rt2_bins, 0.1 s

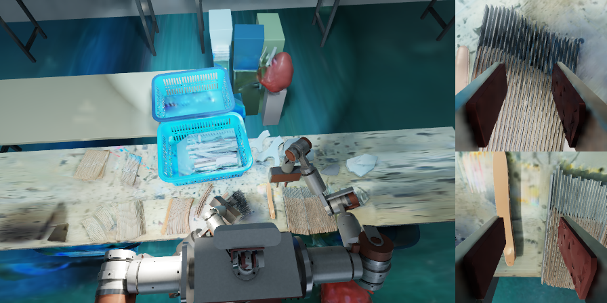R 434 -250 143, -5 0 -100, 1 -100 0, 37. L 345 7 94, 37 -38 -85, -71 -71 0, 31. Camera -82 42 1402, 51 -1 -86, -6 -100 -2

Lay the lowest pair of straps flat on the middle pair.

0 129 128 128 128 128 128 145 128 128 128 128 128 128 164
